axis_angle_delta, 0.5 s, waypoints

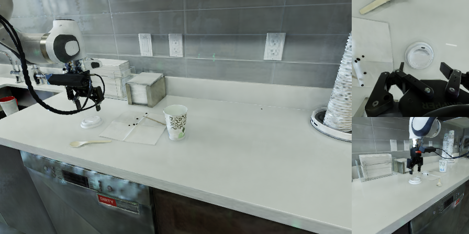R 614 256 65, 2 2 -100, -38 93 2, 87. Camera 166 -535 444, 71 53 -46, 58 -81 -5

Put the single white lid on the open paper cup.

position: 0.8 0.6 -1.4; rotation: -0.77 0.64 0.06 1.9
